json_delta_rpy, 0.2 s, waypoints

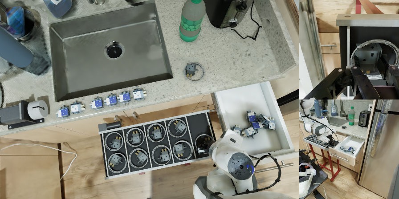R 482 -22 -102, 22 2 -97, -15 99 -1, 36. Camera 444 181 850, 26 5 -97, -4 -100 -6

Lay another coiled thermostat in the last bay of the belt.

{"arm": {"position": {"x": -7.1, "y": 1.4, "z": -8.9}, "rotation": {"roll": 0.5, "pitch": 1.0, "yaw": -0.1}, "grip": 0.00}}
